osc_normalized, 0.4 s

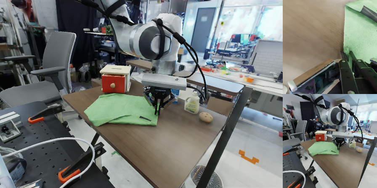R 641 -77 14, 0 0 -100, -58 82 0, 9. Camera 240 -362 312, 66 63 -42, 71 -70 6

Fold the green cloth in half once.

[-0.024, -0.069, 0.408, 0.033, -0.259, 0.106, 0.99]
